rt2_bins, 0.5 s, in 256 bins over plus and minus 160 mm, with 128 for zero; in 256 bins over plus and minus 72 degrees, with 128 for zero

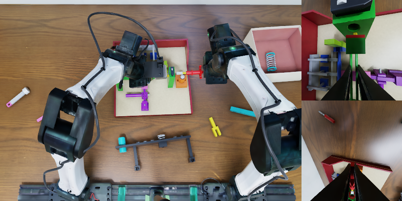R 399 -179 109, 29 1 -96, -96 -5 -29, 8. L 397 26 69, 18 -48 -86, -98 -4 -18, 16. Camera 24 27 900, 32 0 -95, 0 -100 0

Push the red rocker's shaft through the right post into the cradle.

0 128 128 128 128 128 128 255 129 127 129 128 121 127 255
